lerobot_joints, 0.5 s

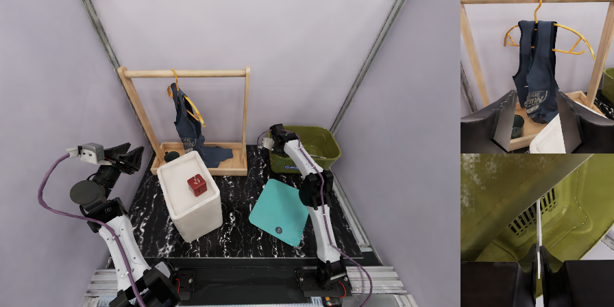R joints 14 142 140 -57 27 -64, 578 -269 153, 56 -32 -77, 74 -22 63, 4. L joints 41 59 54 38 53 -29, 308 381 456, 90 -28 33, -29 -96 0, 49. Camera -115 55 869, 69 0 -73, -1 -100 -1
{"right_j1.pos": 13.8, "right_j2.pos": 141.7, "right_j3.pos": 139.8, "right_j4.pos": -57.3, "right_j5.pos": 26.5, "right_j6.pos": -64.3, "right_grip.pos": 5, "left_j1.pos": 41.0, "left_j2.pos": 58.5, "left_j3.pos": 54.2, "left_j4.pos": 38.1, "left_j5.pos": 53.0, "left_j6.pos": -28.6, "left_grip.pos": 56}

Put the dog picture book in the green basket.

{"right_j1.pos": 13.9, "right_j2.pos": 142.3, "right_j3.pos": 140.6, "right_j4.pos": -59.3, "right_j5.pos": 27.4, "right_j6.pos": -64.0, "right_grip.pos": 0, "left_j1.pos": 41.0, "left_j2.pos": 58.5, "left_j3.pos": 54.2, "left_j4.pos": 38.1, "left_j5.pos": 53.0, "left_j6.pos": -28.6, "left_grip.pos": 58}
